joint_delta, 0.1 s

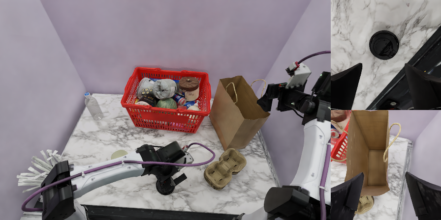R joints -26 95 114 -50 -34 -22, 424 -418 375, 88 18 -43, 22 -97 6, 86. L joints -59 100 79 -47 1 -1, 188 -17 108, 16 -32 -93, -85 -52 3, 86. Camera -42 -24 833, 64 3 -76, 5 -100 1

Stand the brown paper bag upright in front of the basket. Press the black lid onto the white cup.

R506535504577503523501 L494525466539488509501
